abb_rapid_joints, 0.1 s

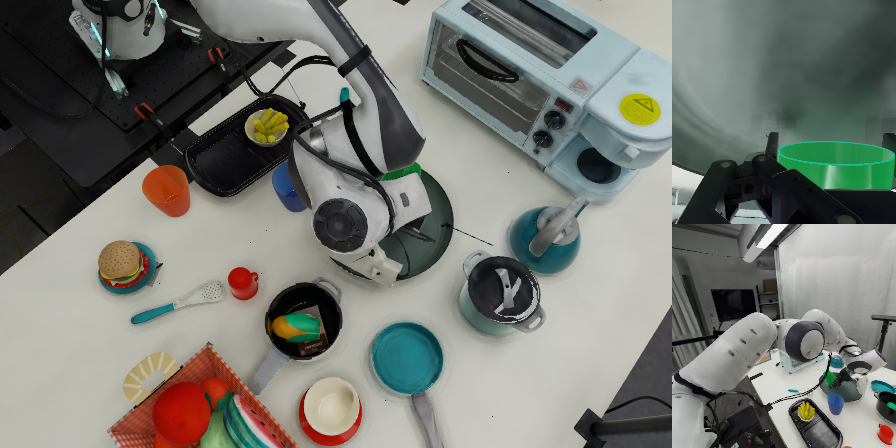R joints -4 55 -3 -76 42 111 -133, 679 55 23, -13 61 -78, -98 -22 0, 78. Camera 910 -370 857, -30 34 -89, 75 66 0
MoveAbsJ [-4.4,55.3,-3.4,-76.4,42.4,111.0,-132.7], vmax, fine, tool0;
g_MoveTo 78.0;

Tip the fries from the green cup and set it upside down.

MoveAbsJ [-5.0,61.2,-3.6,-71.3,41.1,110.6,-133.7], vmax, fine, tool0;
g_MoveTo 37.9;
